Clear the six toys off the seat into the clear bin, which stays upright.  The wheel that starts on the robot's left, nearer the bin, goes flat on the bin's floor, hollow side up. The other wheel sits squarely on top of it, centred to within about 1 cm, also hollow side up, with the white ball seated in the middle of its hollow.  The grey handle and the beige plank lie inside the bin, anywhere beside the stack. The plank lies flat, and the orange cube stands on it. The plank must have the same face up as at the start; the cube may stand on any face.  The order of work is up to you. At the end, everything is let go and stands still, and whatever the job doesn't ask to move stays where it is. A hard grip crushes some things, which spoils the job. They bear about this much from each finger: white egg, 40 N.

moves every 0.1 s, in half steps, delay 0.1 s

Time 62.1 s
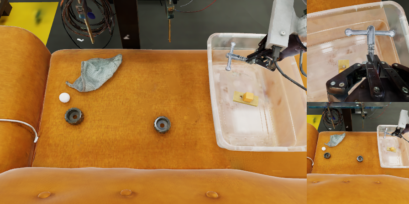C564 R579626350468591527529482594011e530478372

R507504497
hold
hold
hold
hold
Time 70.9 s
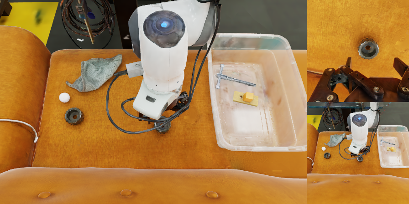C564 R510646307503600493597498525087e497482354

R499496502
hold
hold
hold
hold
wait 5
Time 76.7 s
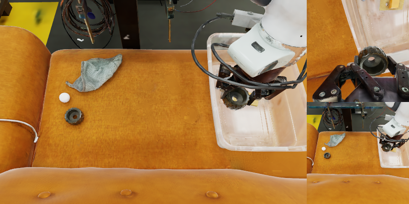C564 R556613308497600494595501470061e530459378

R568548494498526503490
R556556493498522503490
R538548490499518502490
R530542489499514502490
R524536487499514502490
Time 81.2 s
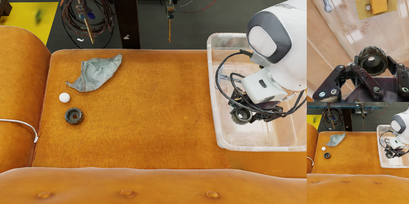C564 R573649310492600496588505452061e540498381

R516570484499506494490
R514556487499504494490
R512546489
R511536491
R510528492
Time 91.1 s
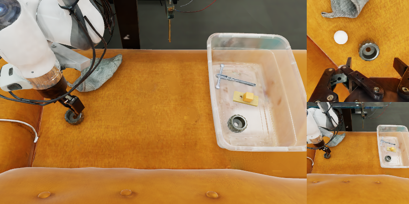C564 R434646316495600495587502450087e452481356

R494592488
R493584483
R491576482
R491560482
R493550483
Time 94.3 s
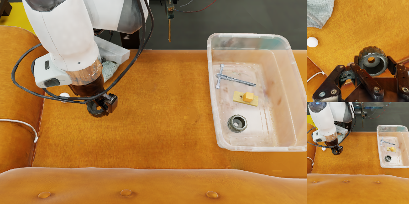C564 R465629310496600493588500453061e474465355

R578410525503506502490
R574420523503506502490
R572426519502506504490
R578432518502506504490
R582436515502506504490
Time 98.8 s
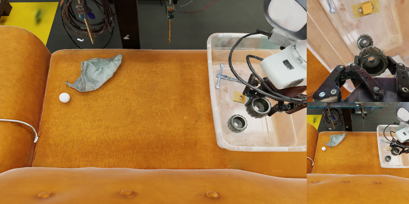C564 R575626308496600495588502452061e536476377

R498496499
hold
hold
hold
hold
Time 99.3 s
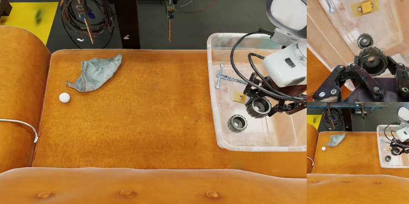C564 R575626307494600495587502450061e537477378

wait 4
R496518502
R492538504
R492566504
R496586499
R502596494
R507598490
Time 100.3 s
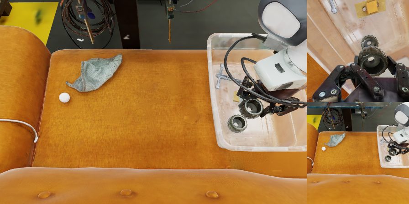C564 R573633309492600496587505450061e537482378

R510590485496500495490
R513582485497500493490
R514566483496500492490
R516556484497500493490
R515542486497500493490
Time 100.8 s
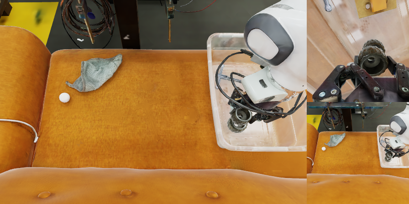C564 R572647310491600496587506451061e536496377

R514532487497502493490
R511520491499502494490
R508512491499502494490
R507508493
R506506495
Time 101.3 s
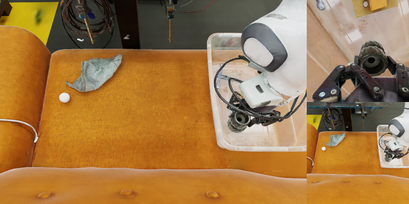C564 R573651309492600495587504451061e535501377

R505506496
R505506496
R504506498
R504504498
R502504497
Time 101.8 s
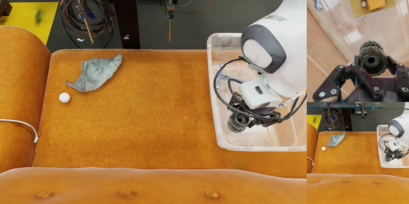C564 R574652308493600495586503450061e535502377

hold
R501502498498498499522
R500502500498498499522
R500500500500498500522
R497500501500498500512
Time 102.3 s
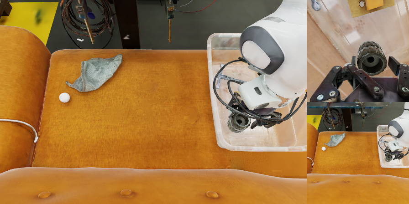C564 R574653308495600495586502449075e534503377

R504482501
R510466500
R518426503
R524390504
R496356512e508346496
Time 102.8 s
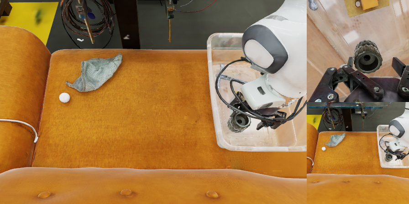C564 R576649306496600494586500450083e534500376

R465336522505498503500e498314496
R454372531507500505500
R429388539508502503500
R414404543508500503500
R399420544508498503500
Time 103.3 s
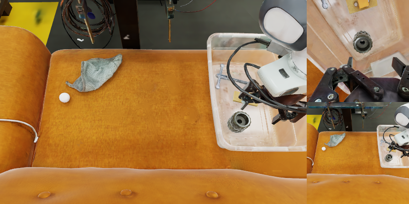C564 R574629304496600493586500450083e534480375

R392430544506498502500
R392436544506498502500
R392448544
R392454544
R395460542506498499500
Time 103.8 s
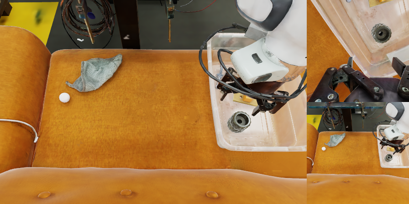C564 R557621307495600495586502450083e528466373

R394468541
R393472538
R394476536
R396480535504498498500
R397482536
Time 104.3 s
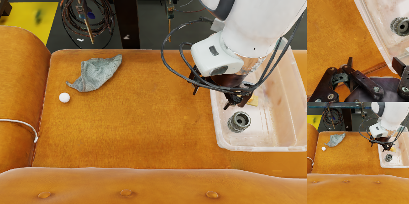C564 R539620311496600496587502450083e520460369

R400484532
R398486531506500499500
R400488532
R402490529
R402492529
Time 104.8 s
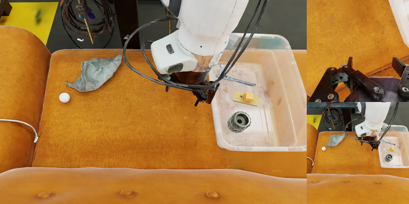C564 R520622314496600498586502450083e510458365

R402494529504498498500
R403496530
R403498528504498498492
R401500526504498498492
R404504526504498498494
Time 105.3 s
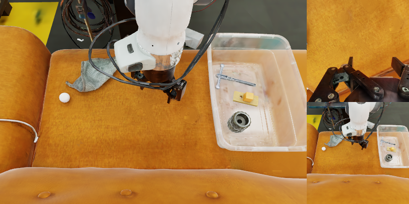C564 R503624317497600500587502450078e498458360

R404508526
R402512525
R404516526
R404518526503500499493
R405520524503500499493
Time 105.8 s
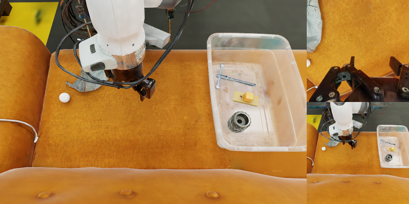C564 R485626320498600501587502450074e485459357

R408520524503500499495
R406520523
R405522521
R404522519501498498500
R403524518501498498492
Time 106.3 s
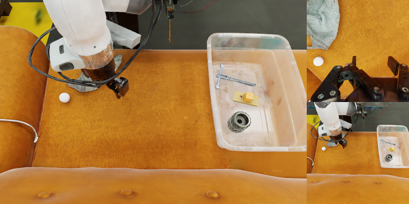C564 R468630324499600502586502450068e472462356

R402526515503498499492
R403526513503500499494
R405528514
R404528516
R403528518504498498500
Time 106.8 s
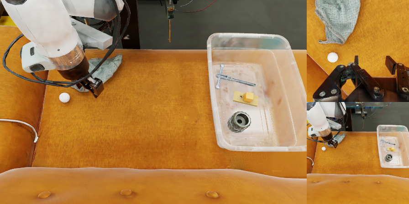C564 R451634326500600502586502450060e459466357

R401528519
R403528520506498499500
R411526519506498499500
R435520516506498499500
R446518514506498499500
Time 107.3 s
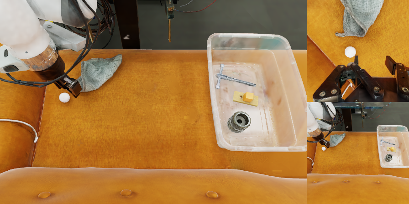C564 R433639328500600502586501450060e446471360

R456514514507498500500
R461512514508498498500
R469510513508498498500
R471508514506498499500
R474508513
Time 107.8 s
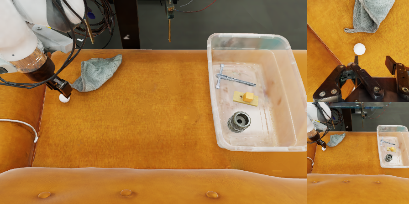C564 R426641329500600503587501450060e441474362

R475508515506498499500
R475508515506500499500
R481506514506500499500
R481504514506498499500
R481504514506498499500
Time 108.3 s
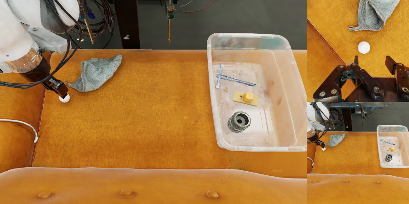C564 R423642329500600502586501450060e439475363

R484504513508498498500
R488502514508498498500
R491502513506498499500
R494500513
R494502513
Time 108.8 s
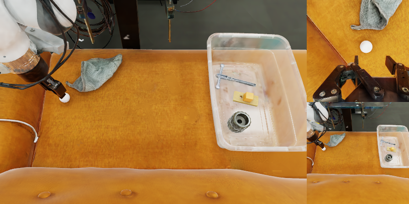C564 R421642330500600503587501450060e438475363

R494500513
R494500513
R494500508
R497498505
hold
hold
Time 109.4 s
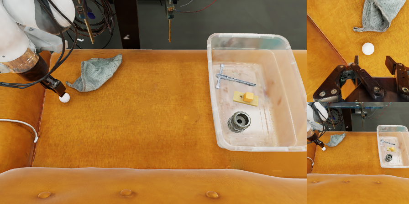C564 R421643331501600505587502451060e437476364

hold
R502508504
R503518509
R503542509
R503564509
R501576506
R497580501
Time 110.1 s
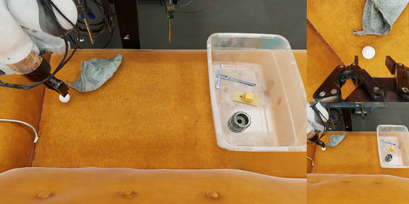C564 R422647333502600506587502451060e437479363

R495572497
R493562493
R492548490
R492536490
R494524491498500503494
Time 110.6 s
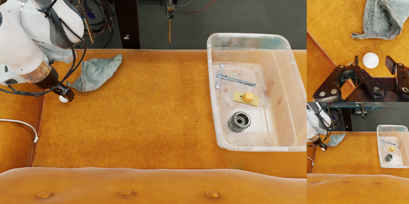C564 R422657334502600507587502451060e437489363

R495516494498500503494
R496510495498500503488
R497508498498502503493
R498508499499502502488
R498508499499502502494
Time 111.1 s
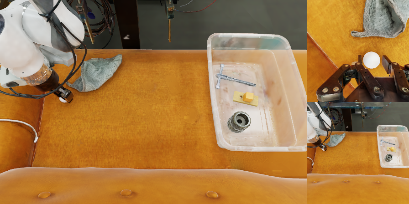C564 R422659333502600506587502451046e437491363

R498508499499502502491
R498506499
R498504499499502502493
hold
R499500497499500502489
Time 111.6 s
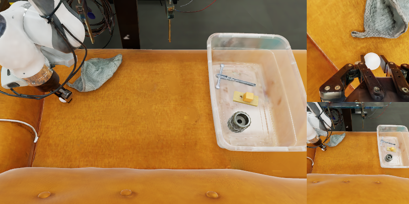C564 R421660333501600506587502451036e437492363

R501500498499502502491
R501500498499502502491
R502500501499502502491
R502498501
R501494503
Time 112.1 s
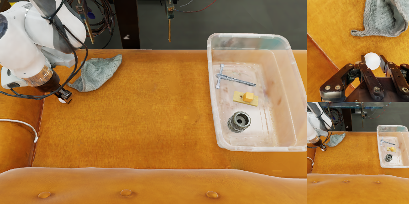C564 R421660332500600505587502451035e438492363

R503472502
R505448503
R532412500
R557380498
R588358496
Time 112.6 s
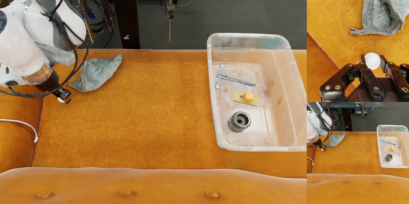C564 R422656331500600504587502450035e439488362

R610348496
R589380506
R592382508
R595382510
R606374508
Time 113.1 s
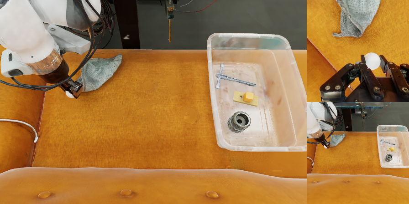C564 R438638327499600504587502450035e451470359

R620366503
R592392508
R594394509505500496490
R595394510507500497490
R596398508507500497490
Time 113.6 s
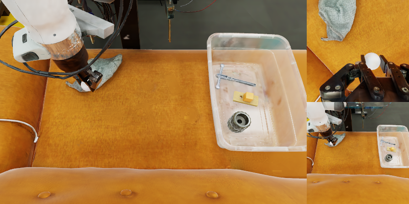C564 R457621324499600502587502450035e464454360

R599400505507500497490
R598410507507498497490
R592418508507498497490
R586428509506500499490
R588442507506500499490
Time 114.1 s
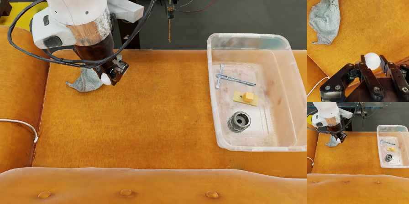C564 R475609321500600503587501450035e475443365

R591454505506500499490
R593464503506500499490
R592476501507500500490
R592484498507500500490
R591492492506498499490
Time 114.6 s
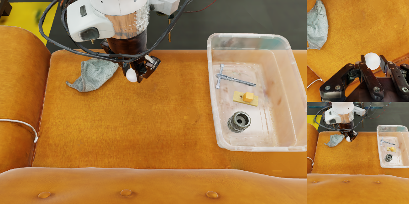C564 R492604320500600503587501450035e485439368

R593498489
R594506487
R591512488506500499490
R592518486507500500490
R594520485507500500490
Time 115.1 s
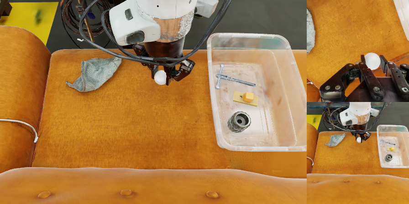C564 R509604318501600503587501450035e494441369

R592520483
R593522482
R595522483
R592522483
R593522482
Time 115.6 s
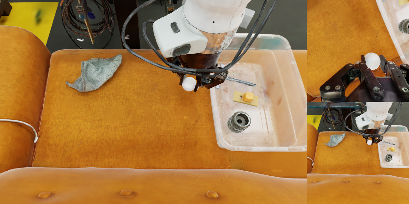C564 R527608315501600503587501450035e504446368

R593524482
R590524482
R591524481
R590524480
R588524478
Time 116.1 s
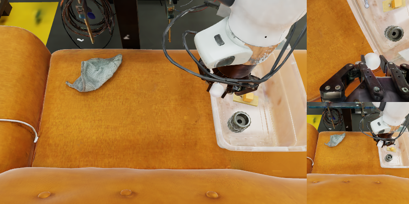C564 R545612313501600503587501450035e513453368

R588524478
R585526479
R580524480
R559520482
R546516483
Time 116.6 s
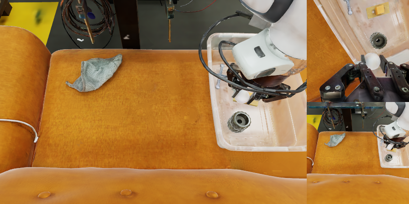C564 R562615311502600504587500450035e520461369

R536512483
R530510484
R521506488
R518506491
R513504492
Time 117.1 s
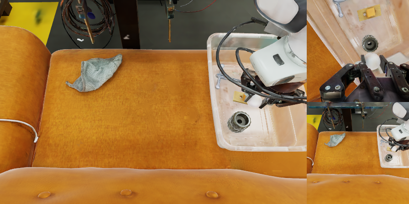C564 R570618309502600504587500450035e523466369

R512504494
R512504494
R508502496
R506502495
R506500495
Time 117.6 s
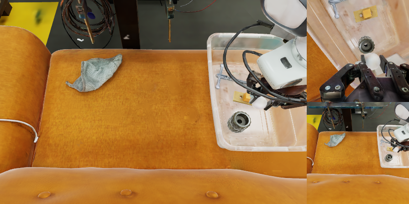C564 R573619308502600504587500450035e525469369

R503500495
R498498496
R495498497
R492498497
R491496499
